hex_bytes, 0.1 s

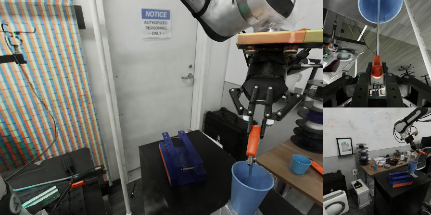R 187 179 276, -32 73 -60, 84 -7 -54, 18. Camera 446, -1 41 91, 100 2 0

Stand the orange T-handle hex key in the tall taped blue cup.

8827F68868077FD7F6FFF
